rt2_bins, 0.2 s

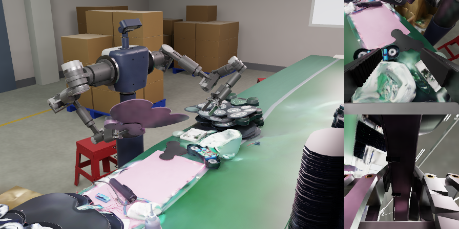R 211 -259 200, 87 -10 48, -37 50 78, 28. L 479 137 222, -38 -59 -71, -84 54 0, 73. Camera 1333 -1481 873, -53 78 -34, 83 56 0

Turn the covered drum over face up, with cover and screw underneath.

0 140 126 103 170 145 148 255 128 128 128 128 128 128 0
